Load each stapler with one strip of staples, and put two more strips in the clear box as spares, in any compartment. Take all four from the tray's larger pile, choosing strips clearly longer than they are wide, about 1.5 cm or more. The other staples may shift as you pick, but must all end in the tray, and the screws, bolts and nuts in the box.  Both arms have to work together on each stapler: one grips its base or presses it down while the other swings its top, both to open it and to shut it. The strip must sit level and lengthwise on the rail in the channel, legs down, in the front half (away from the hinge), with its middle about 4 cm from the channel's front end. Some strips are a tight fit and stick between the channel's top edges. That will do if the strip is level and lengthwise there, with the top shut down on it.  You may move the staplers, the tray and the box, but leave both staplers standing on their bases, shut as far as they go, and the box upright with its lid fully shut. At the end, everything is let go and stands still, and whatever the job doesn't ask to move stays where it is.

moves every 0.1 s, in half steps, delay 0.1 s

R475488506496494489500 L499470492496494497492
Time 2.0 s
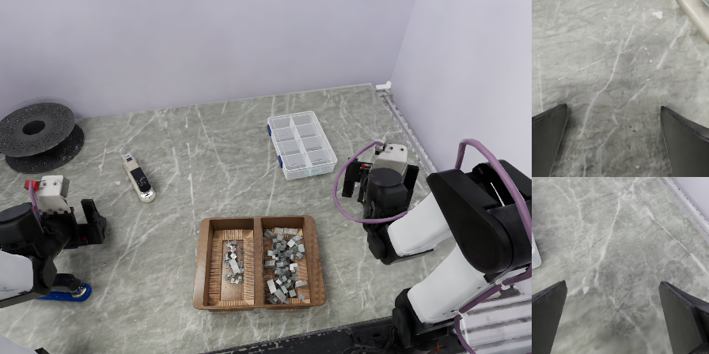C551 R559662384525522594597494476088 L391671362494541591600497508088

R451478512492486476500 L500440486493490493492
R415458525487476457500 L498402473486480488482
R392430539489470445500 L494368473484472483487
R386426542486470435500 L496390465475462478486
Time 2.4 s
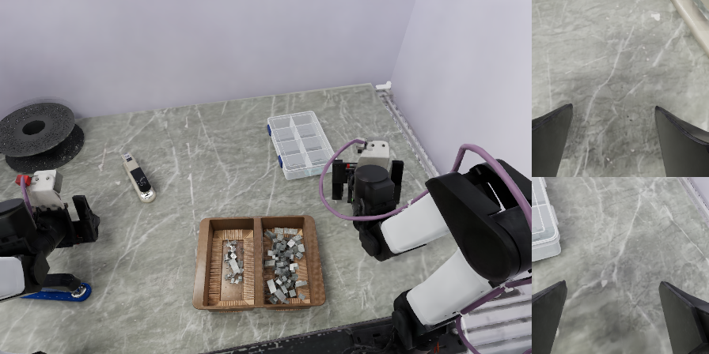C551 R549661385518526595598483486088 L391662359492543590599495512074

R389436537481470428500 L500438447462454470495
R396462530476472423489 L503502430448446461500
R398486528475472419489 L501532421442440458500
R397518526471472416476 L498528423446436459500
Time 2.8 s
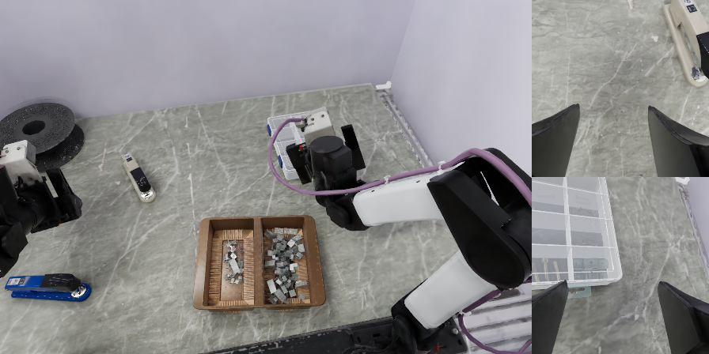C551 R528650392506526596589456507082 L390650355482556581594486531065

R395532525473470417483 L497514431452434462500
R392534529477468419470 L496508435455434464500
R392532531478468421481 L498510435455434464500
R408524528485472433478 L499510433455434464500
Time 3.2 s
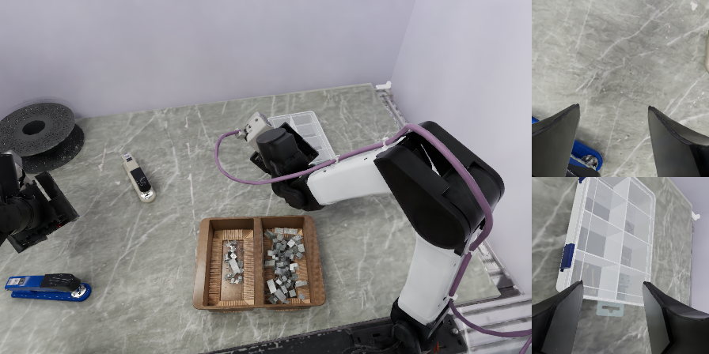C551 R509657396500538592564429529050 L390653345475577558578481559065

R427516523487478443490 L501506433455434466500
R464504510492486462493 L498504435457432467500
R489494506498494475500 L497502433456432469500
R501486504502500486500 L497502431456432469495
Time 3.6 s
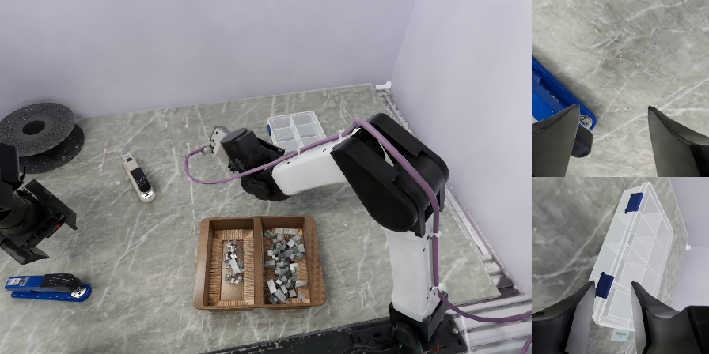C551 R497662399498546589541419542035 L391656336477592532555485582065

R499484506503502492500 L501500431455434466495
R499482506505502497500 L503498442462444472500
R497482506505504497500 L508496453468454474500
R495484505 L511492469481470483500
